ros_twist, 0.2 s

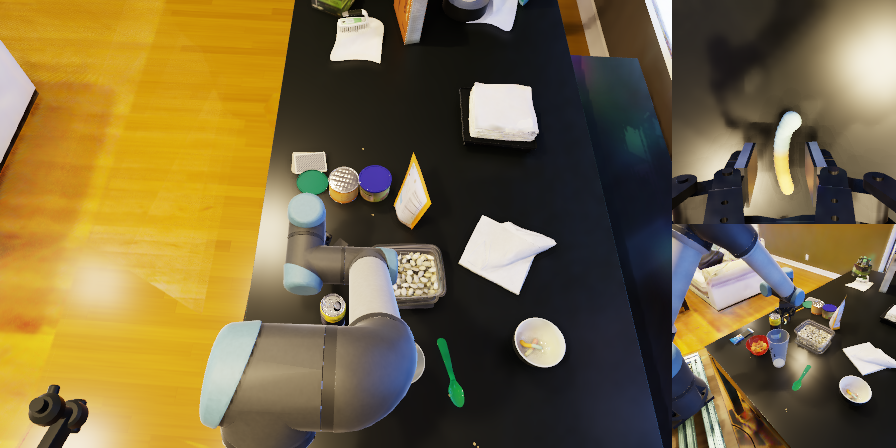R 646 108 25, 0 1 -100, -76 65 0, 30. Camera 199 46 1116, 46 0 -89, 0 -100 0

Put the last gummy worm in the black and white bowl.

twist: {linear: {x: 0.001, y: 0.000, z: -0.003}, angular: {x: 0.00, y: 0.00, z: 0.00}}
gripper: {position: 0.027}
